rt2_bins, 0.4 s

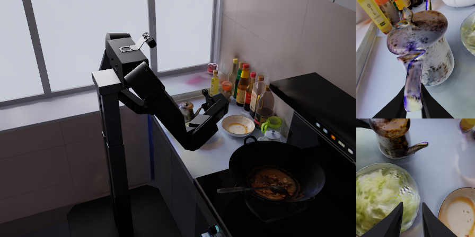R 536 22 135, 5 56 -83, 99 8 11, 27. L 412 212 56, 88 5 -46, -13 -93 -36, 17. Base. Camera -253 -1466 1246, 31 76 -56, 93 -38 0

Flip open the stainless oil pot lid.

0 116 199 139 139 198 82 183 128 128 128 128 128 128 255 128 128 128
